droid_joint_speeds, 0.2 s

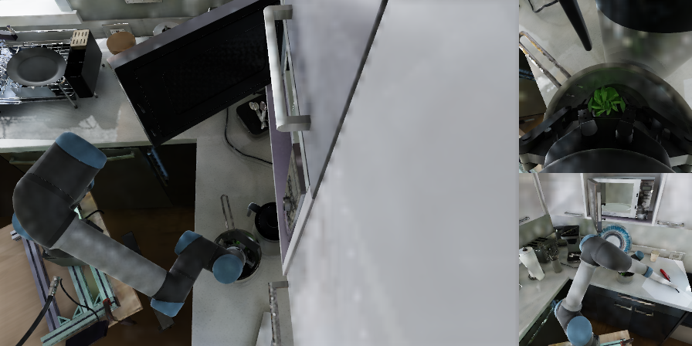R joints -210 -57 96 -120 -65 -83, 639 -95 48, 9 43 -90, 79 -58 -20, 56. Camera 686 -410 1238, 3 45 -89, 100 -7 0

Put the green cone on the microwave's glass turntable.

[0.00, 0.00, 0.00, 0.00, 0.00, 0.00, 0.81]
